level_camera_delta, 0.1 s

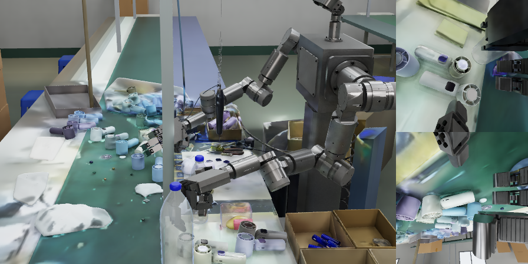R -177 821 1981, -48 74 48, 86 29 42, 54, tips -59 -60 141, -72 -121 139, -48 -139 138, -6 -90 64. L -10 740 1263, 2 100 -5, -58 -3 -82, 69, tips -59 73 136, -71 149 129, -49 176 130, -11 105 33. Camera 865, 0 35 94, 100 0 0

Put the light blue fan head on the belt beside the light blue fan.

R503478509500500501502t500500500i500500500m500500500r500500499 L500498499500500499503t500501500i500500500m500500500r500500500
